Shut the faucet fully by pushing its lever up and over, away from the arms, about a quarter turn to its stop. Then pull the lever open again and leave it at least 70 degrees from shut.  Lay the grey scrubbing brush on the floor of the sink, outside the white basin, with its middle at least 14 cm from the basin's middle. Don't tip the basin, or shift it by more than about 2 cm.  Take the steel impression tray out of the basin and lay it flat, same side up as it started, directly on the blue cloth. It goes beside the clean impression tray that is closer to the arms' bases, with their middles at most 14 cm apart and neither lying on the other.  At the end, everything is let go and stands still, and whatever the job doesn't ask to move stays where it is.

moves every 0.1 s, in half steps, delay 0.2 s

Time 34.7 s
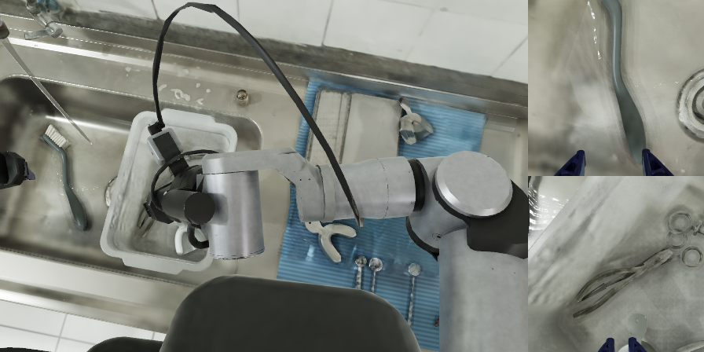C574 R456695299452582531579525556020e554630280 L389699308505596527597490520033e377590239

R499558486505500492500
R501548484502500494500
R501540490504502496500
R499544490506500494500
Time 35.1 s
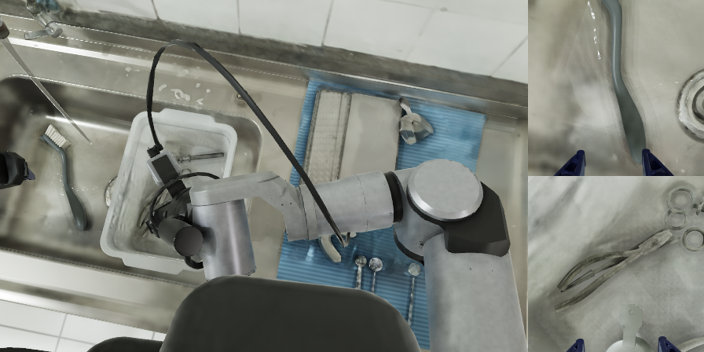C574 R456705296456584533580520556042e550635279 L389699308505596527597490520033e377590239

R501548482504500494500
R502526494
R502522494500500496500
R500524496502500496500
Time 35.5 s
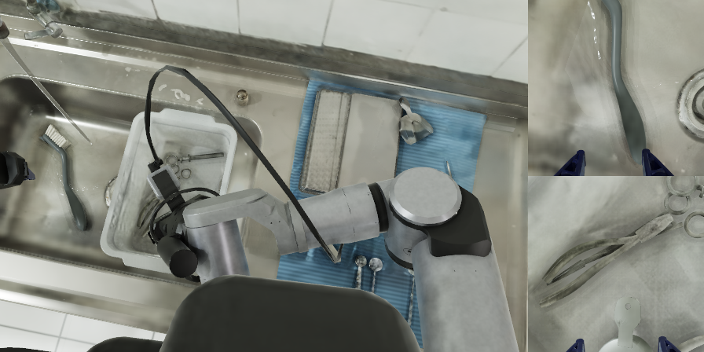C574 R456713294459584536581516556042e547639277 L389699308505596527597490520033e377590239

R502524494
R502520496502500498500e490500499
R500516498e490496501
R498512498
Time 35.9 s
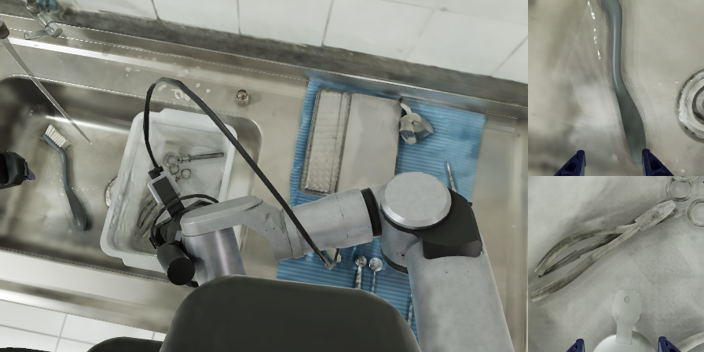C574 R456717293461584537581513556042e545641276 L389699308505596527597490520033e377590239

R500510498502500498500
R500510496
R500512498
R500512500502502498500
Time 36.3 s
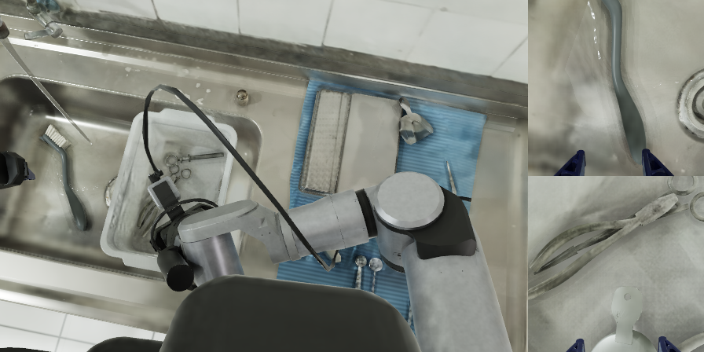C574 R456719292461584537581512557042e544641276 L389699308505596527597490520033e377590239

R500506498
hold
hold
hold
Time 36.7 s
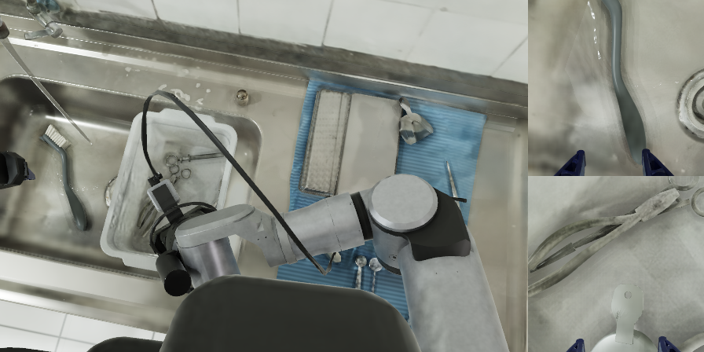C574 R456720292462584538582511556042e542642276 L389699308505596527597490520033e377590239

R496518506
R493534515
R493540517
R499534514
R497526510
